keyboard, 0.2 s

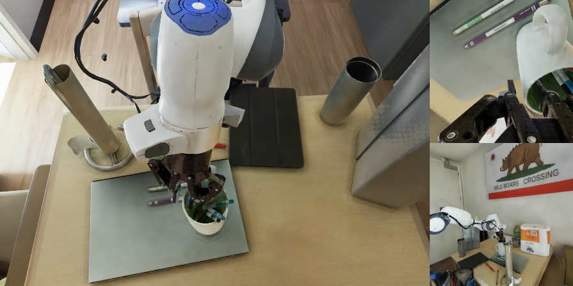R -59 508 142, -11 94 -32, 93 -1 -36, 29. Camera 667, -1 89 45, 100 1 0

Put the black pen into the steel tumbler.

> r4
